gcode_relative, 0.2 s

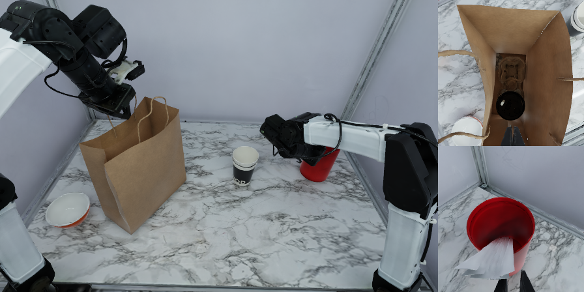R 395 -313 182, 54 -71 -45, -80 -60 -1, 12. L 294 224 351, 40 -18 -90, -42 -91 0, 3. Camera -180 11 682, 75 -2 -66, 1 -100 4

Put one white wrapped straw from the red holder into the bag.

T1 G91 G1 X-0.4 Y0.4 Z0.3
T2 G91 G1 X0.0 Y0.0 Z0.0 A0.0 B0.0 C0.0 S2.4
